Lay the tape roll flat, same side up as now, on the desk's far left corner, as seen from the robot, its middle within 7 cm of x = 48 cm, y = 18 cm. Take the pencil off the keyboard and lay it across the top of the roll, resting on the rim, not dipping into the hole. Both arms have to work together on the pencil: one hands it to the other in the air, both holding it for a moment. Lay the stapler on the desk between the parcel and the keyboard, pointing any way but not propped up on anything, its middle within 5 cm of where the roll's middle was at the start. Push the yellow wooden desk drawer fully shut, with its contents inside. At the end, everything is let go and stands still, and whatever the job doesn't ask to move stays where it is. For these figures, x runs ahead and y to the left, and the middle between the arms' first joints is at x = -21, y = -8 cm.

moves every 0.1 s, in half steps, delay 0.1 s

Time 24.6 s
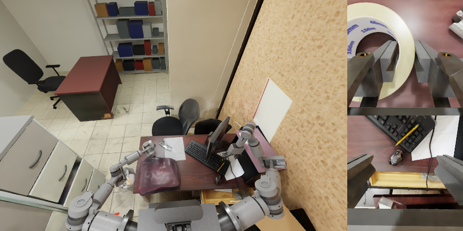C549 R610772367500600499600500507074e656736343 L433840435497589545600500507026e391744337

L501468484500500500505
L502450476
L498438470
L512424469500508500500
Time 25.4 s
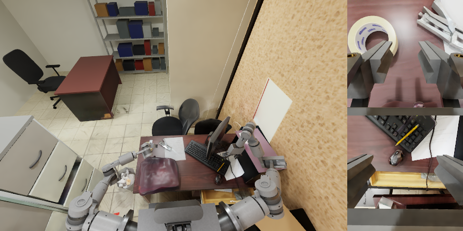C549 R610772367500600499600500507074e656736343 L443815421505588546600500491034e378742337

L556430446506532498500
L530462470502518498500
L502494494
hold
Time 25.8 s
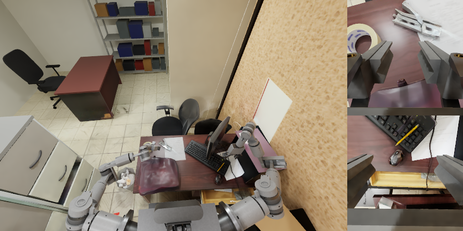C549 R610772367500600499600500507074e656736343 L452804413514587547596499473034e374741337

hold
hold
R477504508504498502500e492500505
R422510527514492507500e470502522
R357514540521484514500e447500538
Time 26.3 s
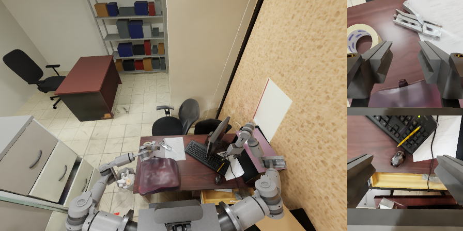C549 R606773368498600502600502508074e655736344 L452804413514587547596499473034e374741337

R315512535525478520500e434496547
R308504518525474522500e430490547
R336498500521476518500e439486542
R396496495513484511500e460488527
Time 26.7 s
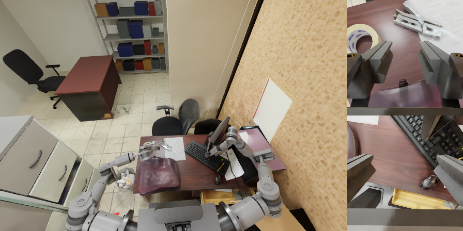C549 R568775374483597517596513524074e643735353 L452804413514587547596499473034e374741337

R462498497506494504500e485496509
R494500500
hold
hold
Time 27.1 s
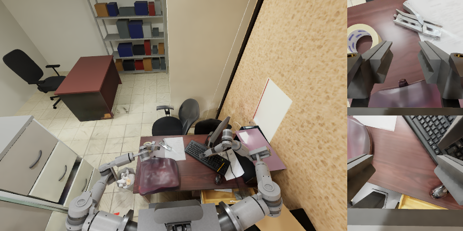C549 R559775373479595521594515529074e638734356 L452804413514587547596499473034e374741337

hold
R494500502498498502500e498500500
R476506504498496504500e492504501
R451512507495494508500e484506503
R429518511495490512500e476510502
R411526518495486514500e470514502
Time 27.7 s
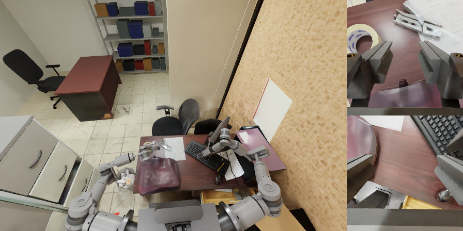C549 R552776374474595517592520533074e636735356 L452804413514587547596499473034e374741337

R396532523495486516500e464516503
R386540528497486518500e458516503
R381548536499486518500e454518501
R381556544503488516500e448518500
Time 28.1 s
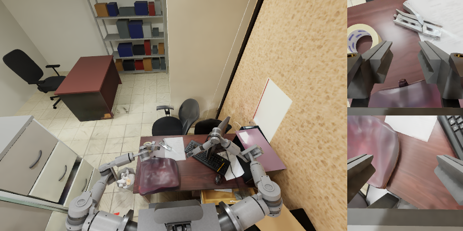C549 R528784380460591511585532542074e628739356 L452804413514587547596499473034e374741337

R382564550507488515500e446518498
R388574556511488513500e444518496
R397580561515488511500e444518494
R409586566520488507500e444516492
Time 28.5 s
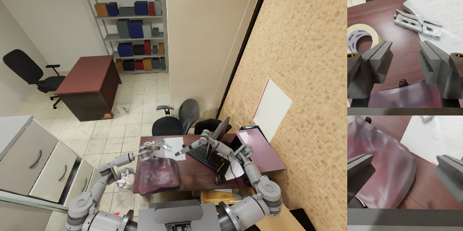C549 R503799392450585513576537553074e616743356 L452804413514587547596499473034e374741337

R423588571524490504500e444516492
R437584572530490502500e447514490
R451580571532490500500e451514488
R463572570532488496500e451512488
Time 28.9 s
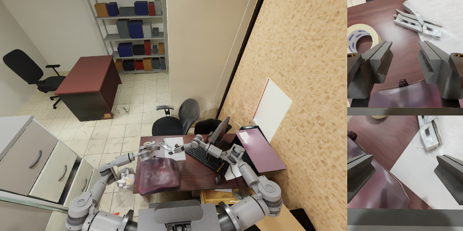C549 R488818408446580526570527566074e604746354 L452804413514587547596499473034e374741337

R471560566532488494500e451508488
R480548561532490494500e457508489
R486538553531490492500e463506489
R491528545529490492500e467504490
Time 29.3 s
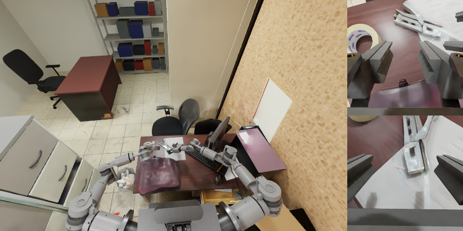C549 R483831423446574540565505576074e595748351 L452804413514587547596499473034e374741337

R493518536523492494500e474504492
R496512526516494495500e482502493
R497506514510496499500e490502497
R498502504e496500500
